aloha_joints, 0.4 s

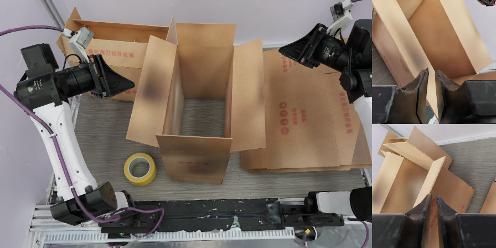R joints 1 77 87 -27 -34 31, 379 -184 401, 78 58 -25, 32 -70 -63, 10. L joints 22 78 104 -76 68 8, 268 242 422, 56 -78 -28, -53 -59 61, 9. Camera -148 64 963, 47 4 -88, 0 -100 -5
[0.377, 1.369, 1.816, -1.320, 1.195, 0.145, 0.10, 0.024, 1.345, 1.521, -0.471, -0.592, 0.545, 0.12]

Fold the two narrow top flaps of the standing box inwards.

[0.365, 1.358, 1.851, -1.380, 1.218, 0.233, 0.00, 0.019, 1.372, 1.580, -0.479, -0.633, 0.455, 0.00]
